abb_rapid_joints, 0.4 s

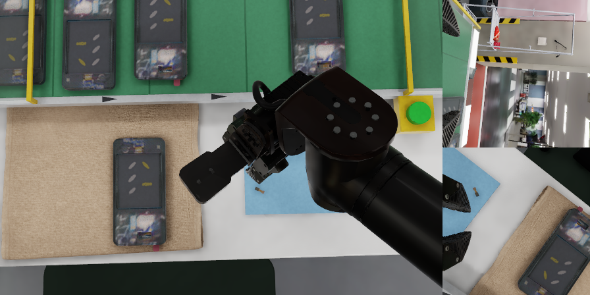R joints -82 -55 104 -98 -2 4 65, 412 -218 57, -12 17 -98, 80 60 1, 28. L joints 21 19 8 -112 25 -2 5, 497 362 165, 100 9 -4, 9 -99 8, 95. Camera 341 -201 840, 12 2 -99, -2 -100 -3
T_ROB_R: MoveAbsJ [-81.9,-55.5,103.9,-98.2,-2.4,3.8,64.6], vmax, fine, tool0;
T_ROB_R: g_MoveTo 28.5;
T_ROB_L: MoveAbsJ [21.4,19.4,7.6,-111.7,24.5,-2.5,5.3], vmax, fine, tool0;
T_ROB_L: g_MoveTo 94.6;

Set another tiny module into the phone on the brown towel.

T_ROB_R: MoveAbsJ [-79.6,-58.3,102.4,-99.7,-2.7,9.8,62.8], vmax, fine, tool0;
T_ROB_R: g_MoveTo 25.4;
